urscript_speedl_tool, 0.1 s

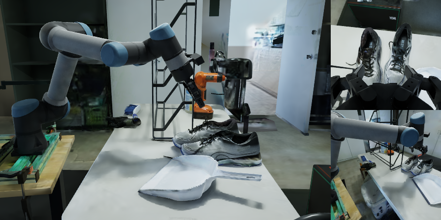R 124 238 979, 49 87 10, 12 4 -99, 85. Camera 447, 0 27 96, 100 0 0

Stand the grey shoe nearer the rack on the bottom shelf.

speedl(in_tool([0.083, -0.067, 0.196, 0.02, -0.15, -0.09]), a=5)
rq_move(0)
